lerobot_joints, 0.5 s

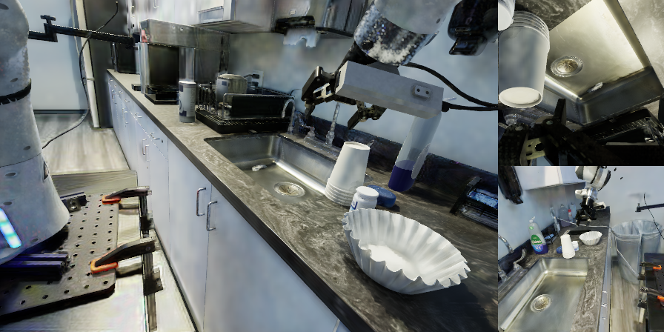R joints 30 20 -61 -115 55 103 -116, 555 -112 206, 17 58 -80, -89 44 14, 87. Camera 194 -481 300, 43 81 -40, 90 -42 11
{"j1.pos": 30.1, "j2.pos": 19.5, "j3.pos": -60.8, "j4.pos": -114.7, "j5.pos": 54.5, "j6.pos": 103.1, "j7.pos": -116.2, "grip.pos": 100}

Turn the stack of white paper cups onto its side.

{"j1.pos": 7.6, "j2.pos": 41.8, "j3.pos": -46.6, "j4.pos": -85.4, "j5.pos": 61.8, "j6.pos": 86.3, "j7.pos": -130.3, "grip.pos": 100}
